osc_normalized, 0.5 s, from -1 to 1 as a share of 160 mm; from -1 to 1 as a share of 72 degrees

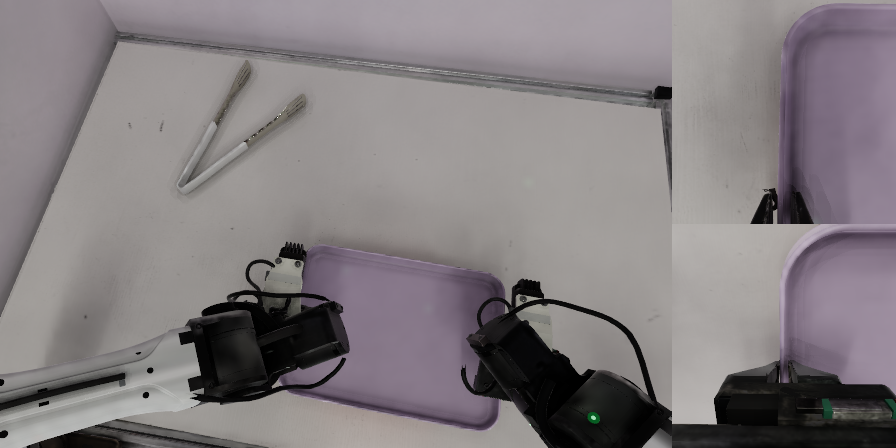R 228 -222 93, 38 0 -93, 3 100 1, 6. L 239 76 92, 44 -1 -90, -3 -100 0, 6. Camera 131 -14 758, 36 7 -93, 15 -99 -1

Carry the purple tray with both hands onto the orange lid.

[-0.002, -0.003, -0.030, 0.000, 0.000, 0.000, 1.00, -0.004, 0.007, -0.032, 0.006, 0.002, -0.003, 1.00]
